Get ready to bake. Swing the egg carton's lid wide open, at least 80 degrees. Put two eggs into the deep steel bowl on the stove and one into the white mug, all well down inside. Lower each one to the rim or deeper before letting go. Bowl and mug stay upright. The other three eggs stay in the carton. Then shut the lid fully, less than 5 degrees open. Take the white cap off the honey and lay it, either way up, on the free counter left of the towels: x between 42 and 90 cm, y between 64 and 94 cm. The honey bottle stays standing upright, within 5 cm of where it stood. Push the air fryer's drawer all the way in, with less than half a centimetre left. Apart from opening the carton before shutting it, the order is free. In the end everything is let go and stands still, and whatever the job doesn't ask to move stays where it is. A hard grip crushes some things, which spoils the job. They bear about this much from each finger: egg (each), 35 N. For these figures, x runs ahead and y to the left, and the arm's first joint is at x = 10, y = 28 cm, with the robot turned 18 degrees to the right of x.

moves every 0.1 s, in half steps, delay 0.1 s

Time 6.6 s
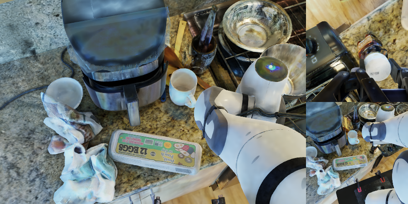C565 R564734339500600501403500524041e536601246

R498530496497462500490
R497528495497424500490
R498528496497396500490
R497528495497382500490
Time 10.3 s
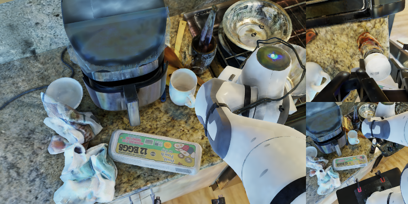C565 R563727341500600499516500401040e538600242

R504500498
R504502498
hold
hold
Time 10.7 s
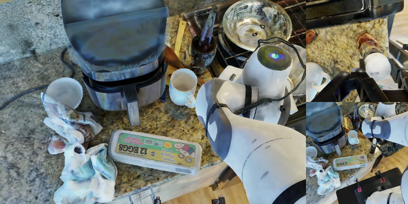C565 R564726341500600500516500401040e537600241

hold
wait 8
R470502495500502500490
R443502489500504500490
R418502483500508500490
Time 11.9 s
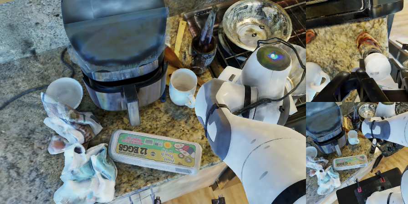C565 R563726340500600499516499401040e537600241

R404498481503510500490
R398494479504512501490
R397490478504512501490
R397490478506512503490
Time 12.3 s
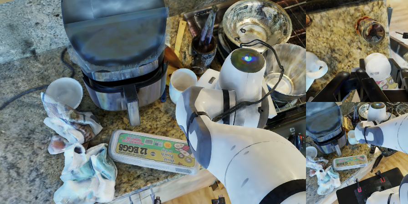C565 R550728338501600497513497401040e535600239

R395490476504514504490
R395490476504514504490
R394490478504514504490
R394492478504514504490
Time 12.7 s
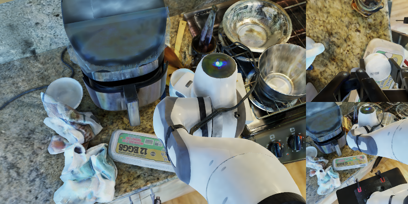C565 R536728335502600498508497400040e533600235

R392492476504514504490
R395492476503514505490
R395494476503514505490
R397494478503514505490
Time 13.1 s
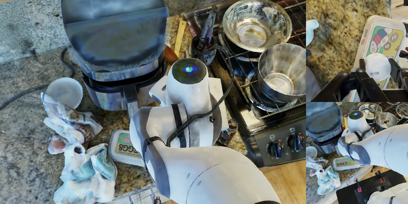C565 R522728332502600498504498400040e532600233

R395494479503514505490
R395494479503514505490
R394496481503514505490
R394496483504514504490
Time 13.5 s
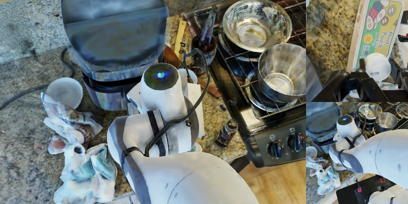C565 R508728329502600498499498400040e530601232

R393496488504514504490
R392498492503518505490
R388500497503520505490
R388504499502522507490
